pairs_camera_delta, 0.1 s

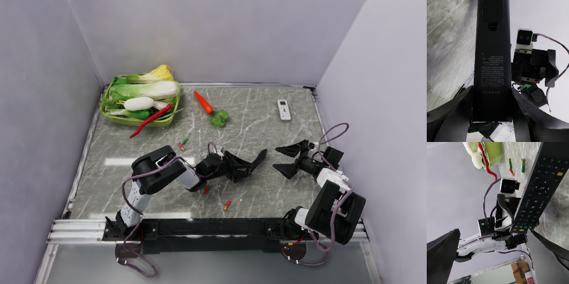R 256 59 930, -74 -41 53, 5 76 65, 89. L 142 108 969, 88 -19 44, 11 -82 -56, 47. Camera 953, 2 -52 -85

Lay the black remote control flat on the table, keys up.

R: grip=+1 | L: position x=+6 y=-20 z=-25 rotation rx=+2.7 ry=+5.1 rz=-2.4 grip=-46
